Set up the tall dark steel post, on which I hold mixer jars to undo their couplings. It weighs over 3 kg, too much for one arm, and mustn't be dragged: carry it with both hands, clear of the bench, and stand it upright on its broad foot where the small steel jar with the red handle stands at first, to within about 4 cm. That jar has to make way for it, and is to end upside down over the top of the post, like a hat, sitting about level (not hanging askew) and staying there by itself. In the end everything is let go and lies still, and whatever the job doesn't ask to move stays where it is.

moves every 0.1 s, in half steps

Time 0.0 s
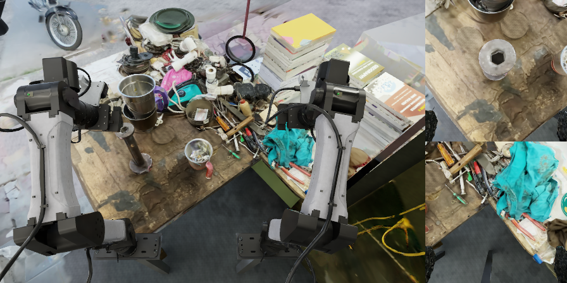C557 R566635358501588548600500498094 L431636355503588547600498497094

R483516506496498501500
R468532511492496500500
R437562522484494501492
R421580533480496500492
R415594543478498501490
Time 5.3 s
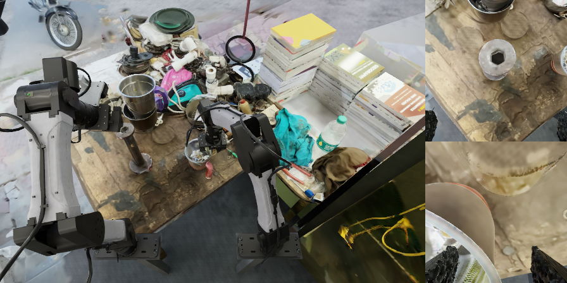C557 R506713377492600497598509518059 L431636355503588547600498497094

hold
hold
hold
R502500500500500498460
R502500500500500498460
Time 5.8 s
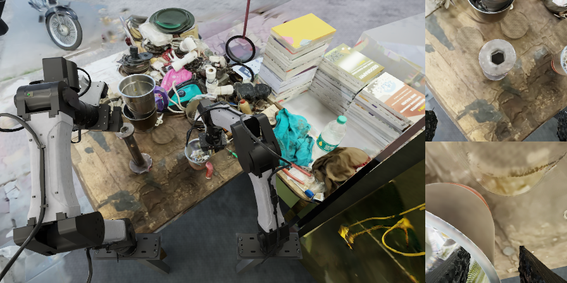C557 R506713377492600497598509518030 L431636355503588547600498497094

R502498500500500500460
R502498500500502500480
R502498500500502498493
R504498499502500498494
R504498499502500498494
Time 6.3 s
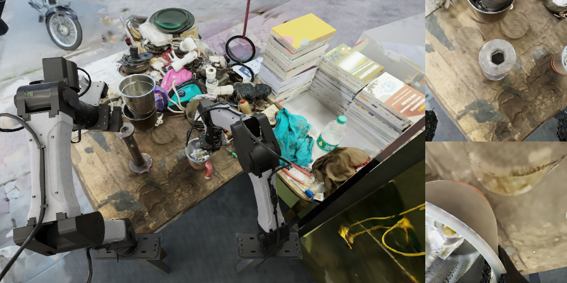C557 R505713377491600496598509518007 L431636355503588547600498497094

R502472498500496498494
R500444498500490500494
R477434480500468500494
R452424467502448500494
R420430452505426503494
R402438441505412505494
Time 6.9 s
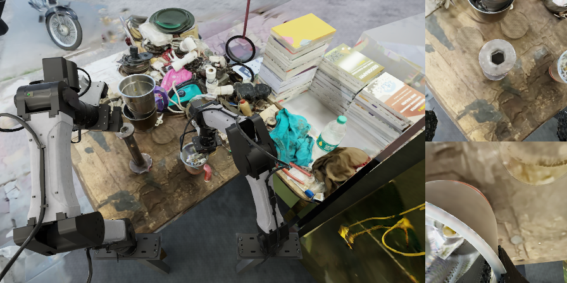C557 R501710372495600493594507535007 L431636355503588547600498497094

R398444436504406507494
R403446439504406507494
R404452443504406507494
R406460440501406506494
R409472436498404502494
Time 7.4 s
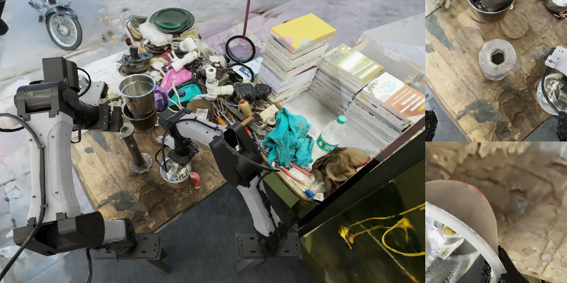C557 R480706359496600493559508580007 L431636355503588547600498497094

R412480433498404500494
R440496449498424498494
R467508468498444500494
R492508490498468498494
R500504502500482500494
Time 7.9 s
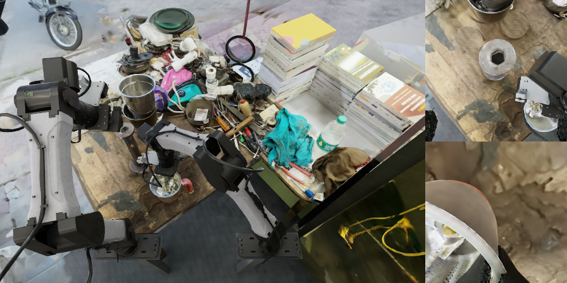C557 R468710349501600490520510598007 L431636355503588547600498497094

R501500506500490502494
R499496506503492503494
R499498506501494504494
R499500504
R499498504
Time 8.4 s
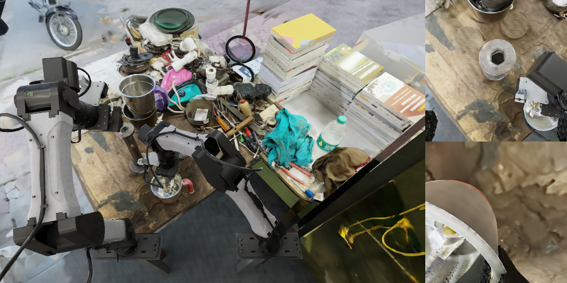C557 R468712349501600490517509598007 L431636355503588547600498497094

R499500504
hold
R499500504
R499496504
R501496504
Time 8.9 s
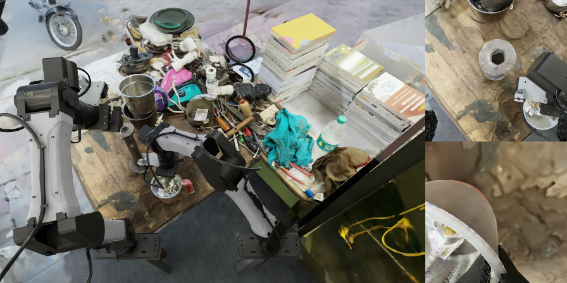C557 R468713349501600491517509598008 L431636355503588547600498497094

R501494504
R500492502
R500492502
R501492504
R500492502
R500492502
R500492502
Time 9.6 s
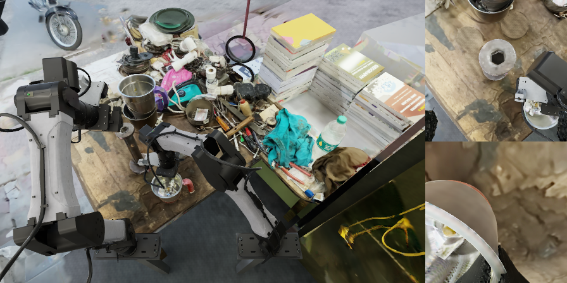C557 R468713350501600491515509598008 L431636355503588547600498497094

R500494500
R498494498
R498494498
R498494498
R498494498
R498494498
R498494498
R498494498
R498494498
R498494498
R498494498
R498494498500500500540
R498494498500500500540
R498494502502500500533
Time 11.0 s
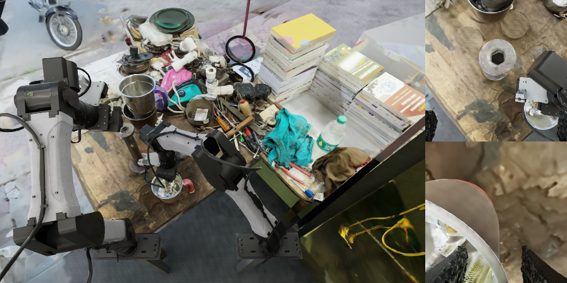C557 R468713349500599489515511598046 L431636355503588547600498497094

R499496504504500499507
R501498504
R501498504
R503498505
R501498506
R503478505 L498510500499508496500
R501456506 L496522501500514492500
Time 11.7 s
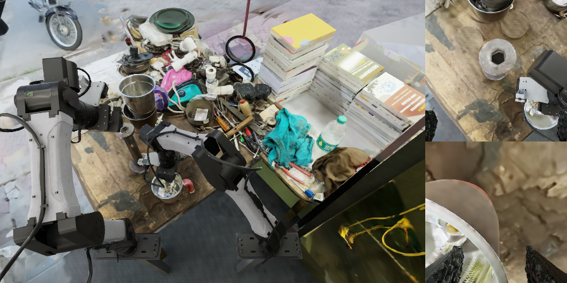C557 R468712349500599489515511598051 L430637355503589546600498497094

R496420511501504514500 L495542503504528483495
R491396516499508525500 L497554507509540474495
R487408523495514546500 L502552510520550469494
R476430532491516563500 L509544514532556467500
R468464533487512574507 L514542517542556467495
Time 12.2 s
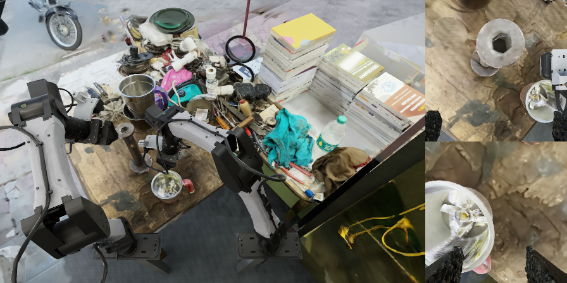C557 R468693354478597491520513597052 L425651354524587544597482482086

R453486537489508582507 L515538521549556469500
R437490542494500589506 L515536523555550470495
R428480546500496596500 L513532524561546471500
R423462551507490601505 L509532523564540474495
R422450555514486603500 L507530523568534475500
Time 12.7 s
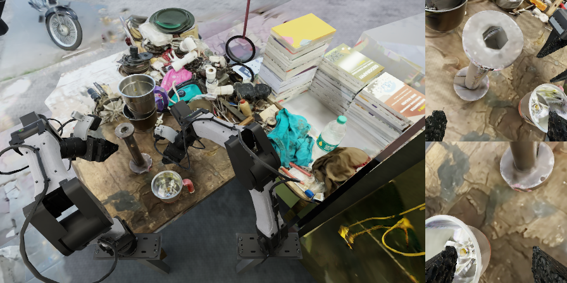C557 R464694361438577488517529594061 L424664354548569554586473457079

R424442555518478605505 L505524523573528478495
R430440554522474604500 L503522522575524480500
R436446553525466599500 L498518521576518484500
R444466547525460591500 L496516521577512486500
R457482536524458577505 L496506519573508488500
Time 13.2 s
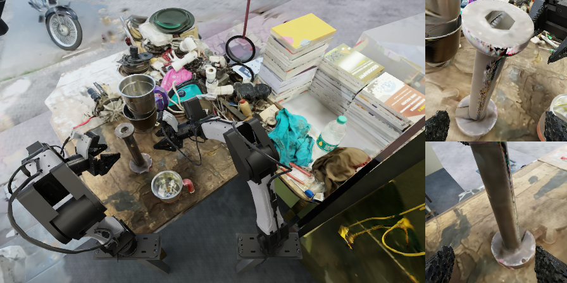C557 R454685372408536485492521597066 L423676356559542568580482442075

R463476528527458568505 L496498517568504492500
R470462523529464557500 L495488515558502494495
R477464515528468547500 L496484511548500494495
R489482504521476530500 L496478509536502494500
R496500499512484520500 L497476505525502491500
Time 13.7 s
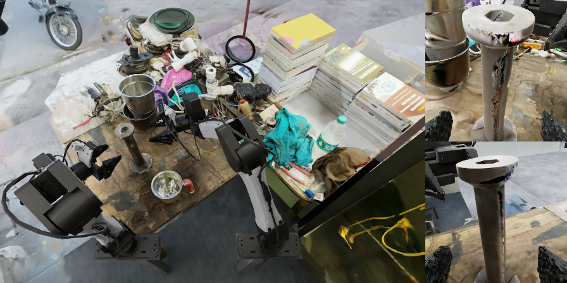C557 R449679377405513473474505596069 L422679358559526577579499439070

R502514498506490511500 L500476502516502488500
R502522498504492507500 L504478499512502487500
R502528500503494505500 L505478497510502488500
R502530500503494505500 L505480497507502486500
R502526502503496503500 L505484497505502487500
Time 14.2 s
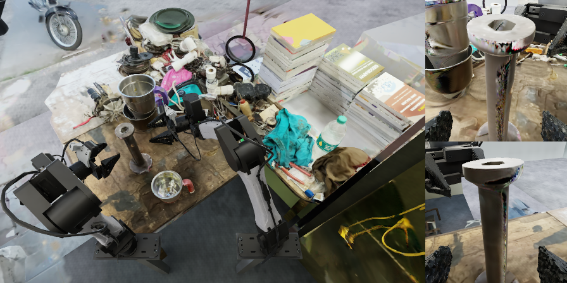C557 R449680377405511471471504596069 L421678359559521578579501439070

R502514502 L505488497504502489500
L505492497502502491500
R498494500 L503494497
hold
hold
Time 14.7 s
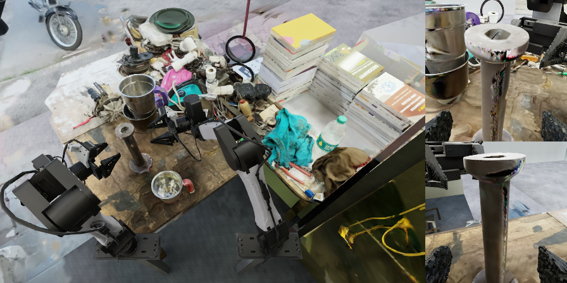C557 R449681377405510470470502595069 L422676358561517577579497438070

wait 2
L497500503
L497500503
L497500503
L497498503
L497498503
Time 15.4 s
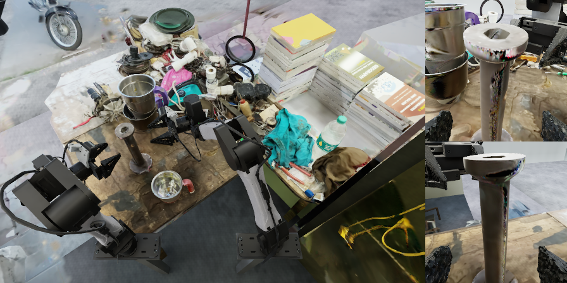C557 R449681377405510470470502595069 L422676358561517577579497438070

hold
hold
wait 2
R489508496 L506502509
R478512492 L514500519
R456522487 L530502535
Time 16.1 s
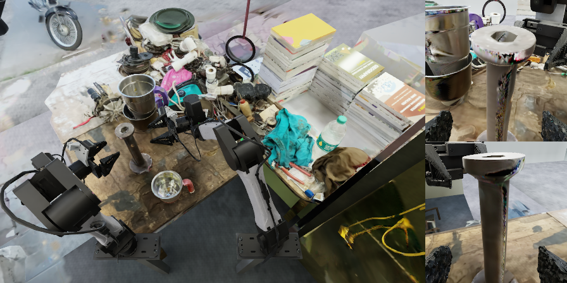C557 R449681377405510470470501595069 L421676359561517578579499439070

R434530479 L546502545
R417528473 L545502556
R413520476 L536500564501492504500
R425508483 L525498562501488506500
R435500493501508504500 L520500555501488504500
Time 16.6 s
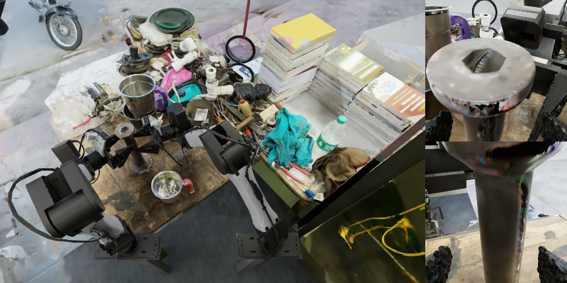C557 R434687370406511467467502594069 L433677369564517575576497435070

R453498500500508502500 L510506545501486504500
R462500502500508502500 L507510533498488502500
R476500503500506502500 L502510520498488502500
R484500503 L500510510498490502500
R490500502 L497512507498490502500
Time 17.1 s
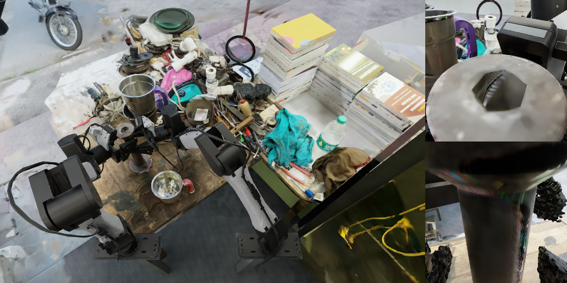C557 R429687370406510468468502595069 L434676374562517576578498437070

R492498502 L498512502498492502500
R492498502 L500514502498494500500
R492500500 L502514502498494500500
R494500499 L502512502
L500506502
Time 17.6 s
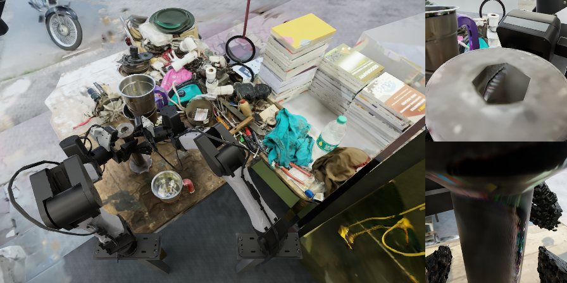C557 R428687370405510469469502595069 L434678374561518578579497439070

hold
hold
hold
hold
hold
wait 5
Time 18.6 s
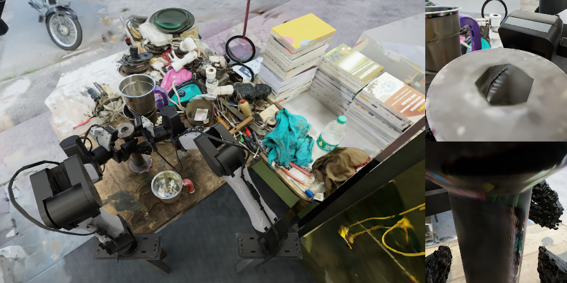C557 R428687370405510470470502595069 L434678374560518578580498440070

R500498498500500500460 L502502498498500500460
R500498498500500500460 L502502498498500500460
R500500500500500500460 L502502498500500500460
R500498500500500500465 L498500500500498500464
R500500500500500500465 L498500500500498500464
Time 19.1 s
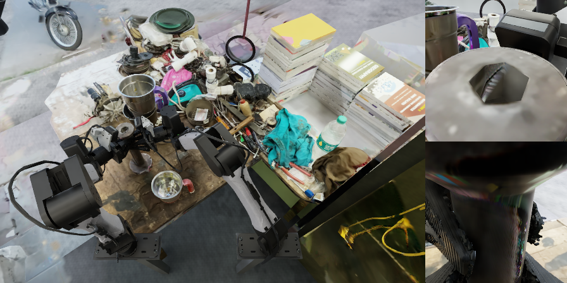C557 R428687370405510470470502595036 L434678374561517578579498439036

R500498500500500500465 L498500500500498500464
hold
hold
R500468502502500502490 L498470500502498502490
R500438502505500503490 L498440500505498505490
R500410502507500505490 L498412500507500505490
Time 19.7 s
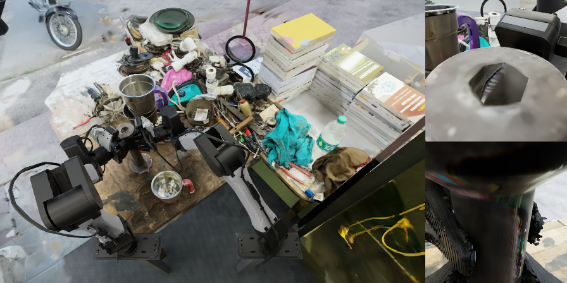C557 R428687370406510469469501595036 L434678373559520578580498440036

R499380504509502506490 L498382500509500506490
R497382507508504507490 L501384504513504501490
R499384513510506508490 L502386508518508500490
R498386519515508511490 L502388512527510502490
R496386521517510513490 L501386512529512502490
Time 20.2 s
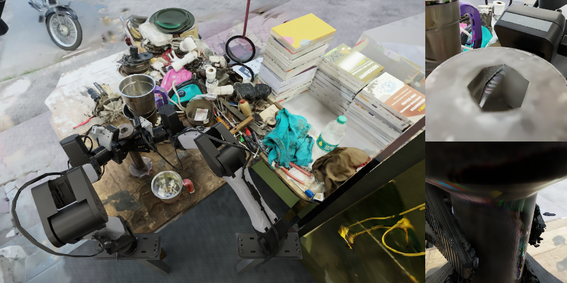C557 R429686368407512465466507594036 L435678372556526578582494443036

R496388521517508515490 L501386512529512504490
R496388521517508515490 L501386512529512504490
R496388521520508516490 L502388512531512504490
R496390521522508518490 L503390514534512505490
R494392522525508519490 L503392516538514506490
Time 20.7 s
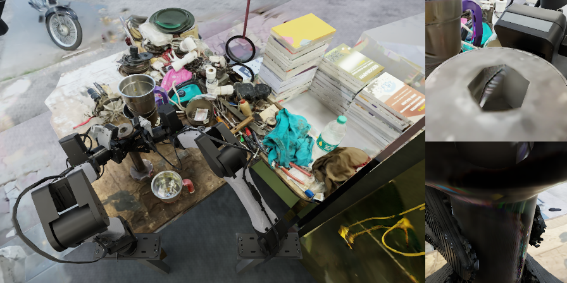C557 R429686366408513464466513593036 L434677372556529578583489445036

R493396524529510520490 L503396516541514510490
R493406524529508520490 L503406516539516510490
R496426517527504519490 L504426511535516511490
R498452511522500516490 L508452507528514508490
R502474502515496513490 L510476500522512508490
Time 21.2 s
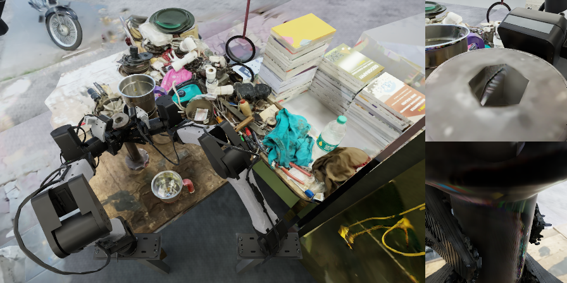C557 R427674370405512472472503596036 L433665374557521580582497443036

R505488495510494510490 L509488496515510505490
R505492493508494509490 L509492496513508503490
R505494493508492509490 L509494496511508504490
R506498491506492507490 L511498496509508502490
R506500491503494503490 L511502494506508501490
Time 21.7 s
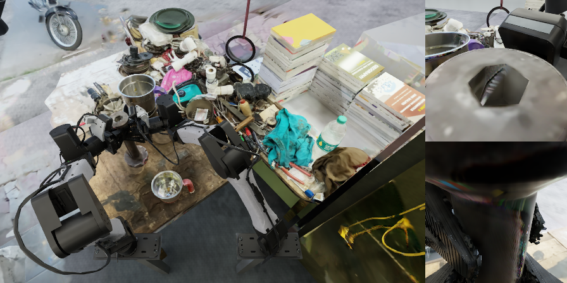C557 R427673371404510473473500596036 L433664375557519580582500442036

R506502491503492503490 L511502494506508501490
R506502491503492503490 L511502494504508501490
R504502491503494503490 L511502494504508501490
R504502491503494503490 L509502494504508501490
R504502491503494503490 L511502494504508501490
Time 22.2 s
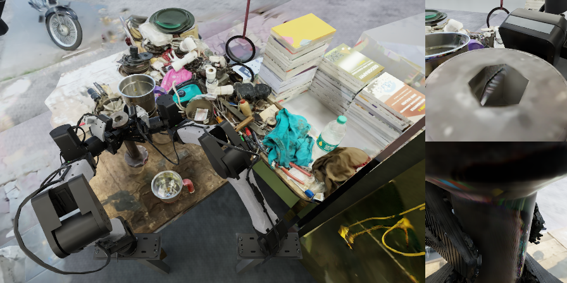C557 R427673371404510473473500596036 L433664375557519580582500442036

R504502491503494503490 L509500494504508501490
R505500493503494503490 L509500496504508501490
R503496493503494503490 L509496496507508503490
R503494493503494503490 L507496496507508503490
R503494495503494503490 L507496496506508501490
R503496495503494503490 L507496496506508501490
R503494493503494503490 L507494496506508501490
R503494493503494503490 L507496496504506501490
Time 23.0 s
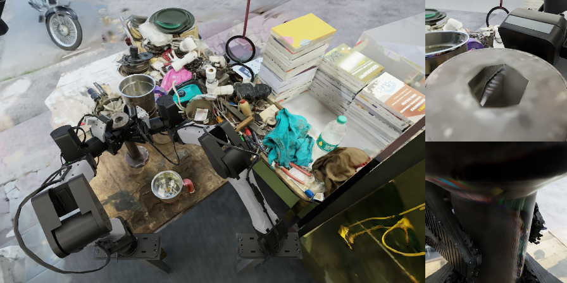C557 R427674371404511472472500596036 L433665374557519580581500442036

R503494493503496503490 L507494496504506501490
R501494494503496503490 L507494496504506501490
R501496494503496503490 L507494496504506501490
R531494500503502503490 L539494500504512501490
R560494504503508503490 L568494504504518501490
R586492510503514503490 L590490508504522499490
R597478514505518503490 L601478511508526498490
R594462517508520507490 L597462512514526499490
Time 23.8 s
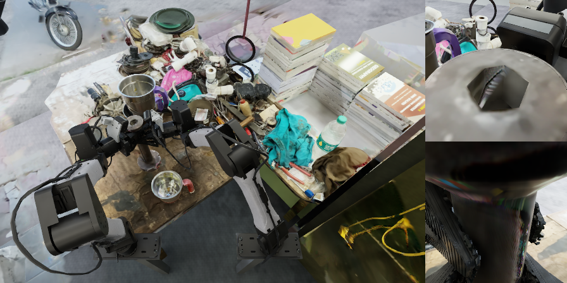C557 R440679371403512478478505598036 L446670375564523573576495435036

R590454520514520507490 L595454513518526500490
R588452520514520509490 L593452513518524500490
R590452520514522507490 L593456515518524500490
R590454520514522507490 L593456515518526498490
R592454521512522508490 L595456515516526499490
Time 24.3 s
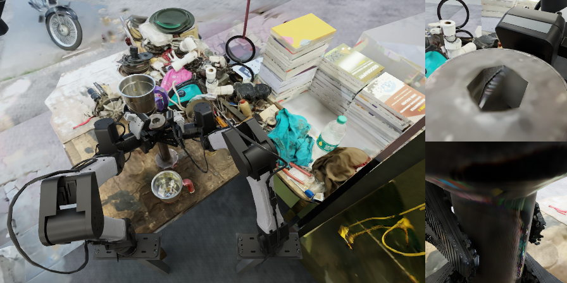C557 R458679374401513490491505599036 L465670377573523564567495425036

R593450523514524507490 L596454516518526498490
R593444523516524509490 L596448518518526500490
R593442523516524509490 L596448518520526498490
R593444523516524509490 L596450516520524498490
R579448518516520507490 L581454514518520498490
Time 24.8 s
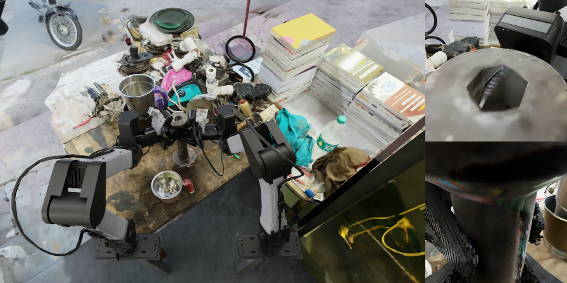C557 R476678377401513504505505600036 L483669378582522552554495416036

R575454515514518507490 L576462512516518499490
R573460515513518505490 L574468511516516497490
R560484514513514505490 L564494511516514497490
R547502510513510505490 L547512510514510497490
R526502509513506505490 L528512508514506497490
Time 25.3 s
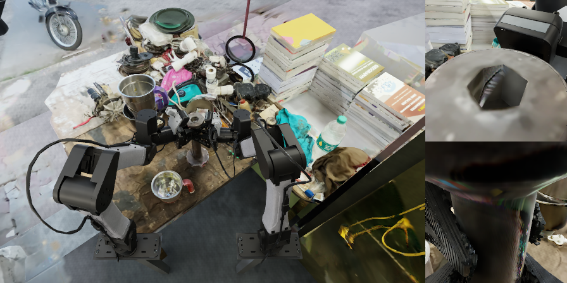C557 R489681378402513514514503599036 L496671379588520544545496411036

R510506508509502506490 L514518507510502500490
R497512507509500506490 L502524508508500500490
R495518503508500507490 L499530506506498501490
R494516501505498505490 L497528503
R491512498505498505490 L496524501
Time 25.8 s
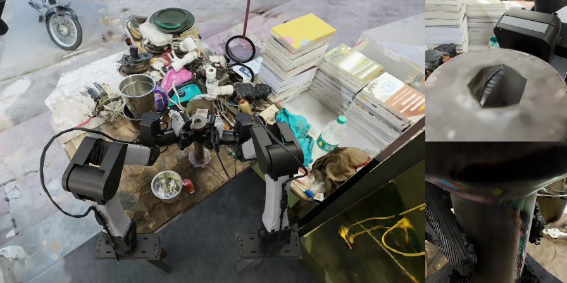C557 R491685379402513516516502599036 L498676380589519542543497410036

R491510498505498505490 L496522499502496502490
R491512498503498505490 L496524499
R491514496 L494526499
R491516496 L494528499
R491514496 L494526499500496502490
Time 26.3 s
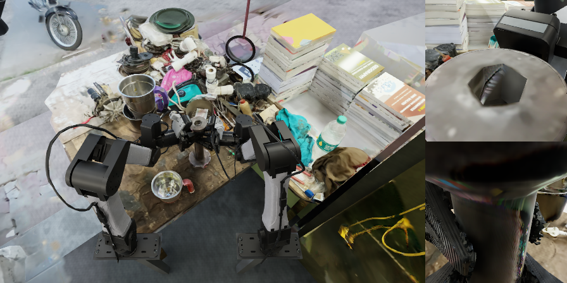C557 R491687380402512516516501599036 L498677380589517542543499410036

R491514494 L493526497
R490514492 L493526497497494503490
R488514492 L491526498495494503490
R488514492 L491526498495494503490
R488514492 L493526497495494503490
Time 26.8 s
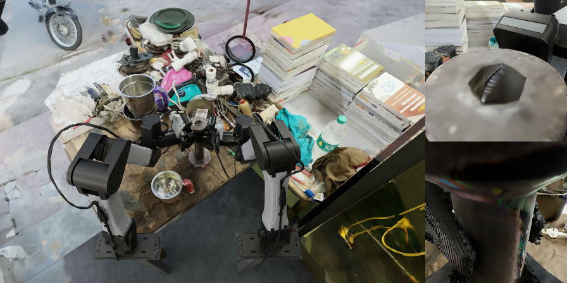C557 R491687380402511516516501599036 L498677380589517542543499410036

R488514492 L493526497495494503490
R490512492 L493526497495494503490
R491512494 L493524497493494504490
R493512495 L494524499493494504490
R495512497 L494524499493496506490
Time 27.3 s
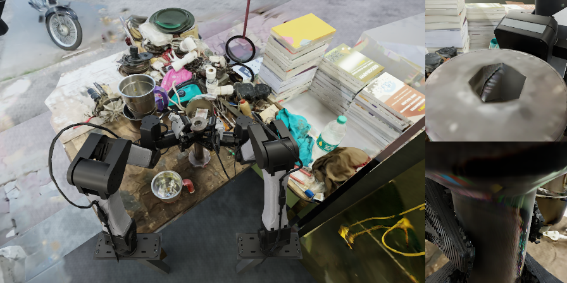C557 R491687379402509515515500599036 L498677380589515543543500410036

R495512497 L494524499493496506490
R496512499 L496524499493496506490
R496512499 L496524499493496506490
R496512499 L496524499493496506490
R496512499 L496524499493496506490
